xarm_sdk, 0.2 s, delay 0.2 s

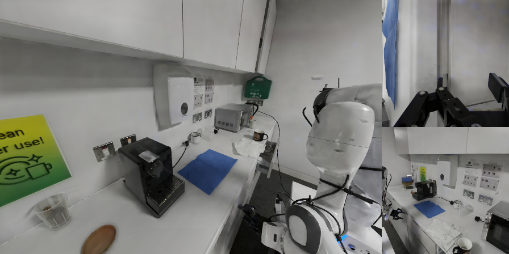R 359 232 -65, 80 -36 -49, -53 -2 -85, 58. Camera 292 705 544, 61 -71 -36, -76 -65 0
arm.set_servo_cartesian([359.1, 232.1, -65.5, -119.8, -11.6, -107.6])
arm.set_gripper_position(564)

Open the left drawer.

arm.set_servo_cartesian([379.9, 232.2, -78.7, -120.1, -11.6, -107.9])
arm.set_gripper_position(560)
